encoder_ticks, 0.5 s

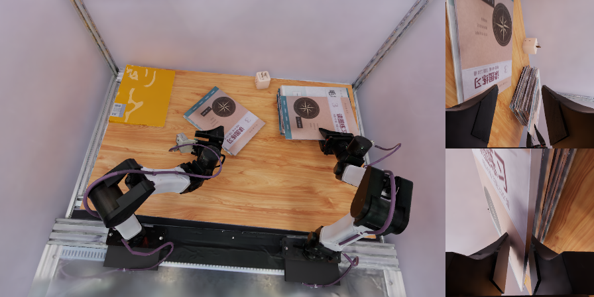R joints -19 102 39 35 -21 80, 434 -363 86, 89 6 -45, -45 -3 -89, 25. L joints -47 100 40 36 -46 -96, 373 51 125, 96 3 -29, 29 -18 94, 57. Camera -42 17 921, 41 1 -91, 7 -100 2
1826,3205,2489,2442,1810,2955,25,1515,3183,2507,2457,1527,954,57

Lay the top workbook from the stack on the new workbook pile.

1813,3169,2463,2524,1775,2984,0,1440,3195,2633,2323,1539,908,68
